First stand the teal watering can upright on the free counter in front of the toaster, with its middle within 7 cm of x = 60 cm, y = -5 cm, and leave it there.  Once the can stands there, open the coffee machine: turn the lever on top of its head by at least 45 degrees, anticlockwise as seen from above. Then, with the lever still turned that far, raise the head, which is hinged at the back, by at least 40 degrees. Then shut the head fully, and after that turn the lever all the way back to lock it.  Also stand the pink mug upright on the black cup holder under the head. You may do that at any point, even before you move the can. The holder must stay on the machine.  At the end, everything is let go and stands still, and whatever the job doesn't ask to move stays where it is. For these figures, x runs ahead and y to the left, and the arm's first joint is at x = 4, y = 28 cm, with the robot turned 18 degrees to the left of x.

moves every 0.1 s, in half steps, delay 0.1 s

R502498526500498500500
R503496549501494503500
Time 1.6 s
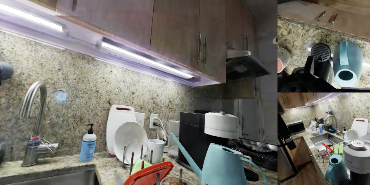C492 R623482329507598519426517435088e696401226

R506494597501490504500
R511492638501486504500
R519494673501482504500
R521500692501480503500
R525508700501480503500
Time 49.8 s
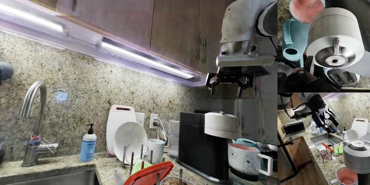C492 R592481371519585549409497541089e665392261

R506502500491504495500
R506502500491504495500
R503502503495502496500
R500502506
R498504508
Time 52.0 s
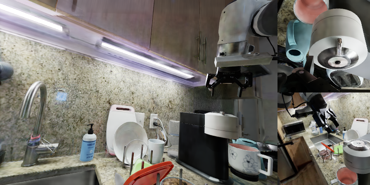C492 R593481371522586546410500543089e663392263

done
